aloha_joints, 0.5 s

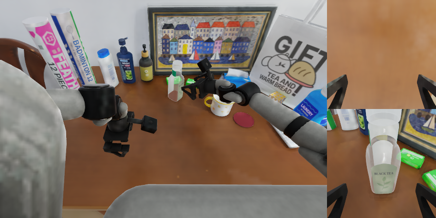R joints -23 35 -31 -98 33 18 -19, 633 -55 130, 63 67 -38, 73 -69 0, 88. L joints -53 74 -74 -141 -7 58 -58, 348 189 115, -1 1 -100, -100 -1 1, 89. Torso joints 600. Base. Camera 62 59 566, 69 0 -72, 0 -100 0
[-0.931, 1.285, -1.294, -2.459, -0.131, 1.006, -1.018, 0.99, -0.395, 0.617, -0.547, -1.708, 0.581, 0.321, -0.324, 0.98, 0.600, 0.000, 0.000, 0.000]

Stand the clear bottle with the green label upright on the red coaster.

[-0.931, 1.285, -1.294, -2.459, -0.131, 1.006, -1.018, 0.99, -0.372, 0.604, -0.550, -1.708, 0.579, 0.315, -0.283, 1.00, 0.600, 0.000, 0.000, 0.000]
